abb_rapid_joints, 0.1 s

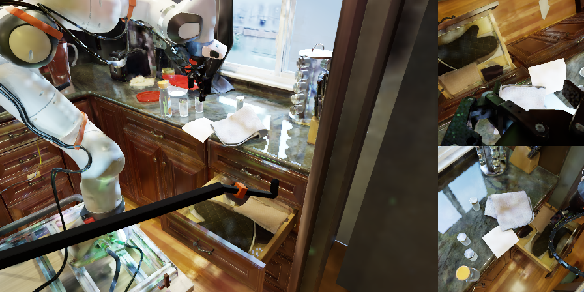R joints -1 -31 -3 -133 13 107 6, 416 31 259, 8 23 -97, 22 95 24, 88. Camera -223 -762 639, 59 62 -51, 73 -69 0
MoveAbsJ [-0.6,-31.1,-2.5,-133.4,12.8,107.4,6.3], vmax, fine, tool0;
g_MoveTo 87.6;

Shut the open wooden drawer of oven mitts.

MoveAbsJ [-0.8,-31.8,-3.3,-134.7,12.8,107.5,5.0], vmax, fine, tool0;
g_MoveTo 47.4;
